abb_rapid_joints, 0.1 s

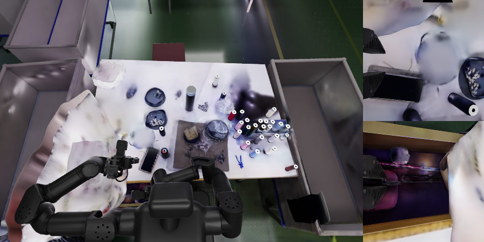R joints -48 -3 97 -107 -78 62 -43, 141 195 149, 10 42 -90, 99 -4 10, 13. L joints -110 90 -108 -145 151 40 71, 307 229 380, 30 -5 -95, -18 -98 0, 31. Camera 64 -36 1487, 39 -2 -92, -4 -100 1
T_ROB_R: MoveAbsJ [-48.4,-3.3,97.5,-107.0,-77.9,62.0,-42.5], vmax, fine, tool0;
T_ROB_R: g_MoveTo 13.1;
T_ROB_L: MoveAbsJ [-110.4,89.8,-108.4,-145.1,151.1,40.5,71.0], vmax, fine, tool0;
T_ROB_L: g_MoveTo 31.4;

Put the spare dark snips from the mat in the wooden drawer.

T_ROB_R: MoveAbsJ [-48.4,-3.2,97.5,-106.9,-77.9,62.1,-42.6], vmax, fine, tool0;
T_ROB_R: g_MoveTo 25.4;
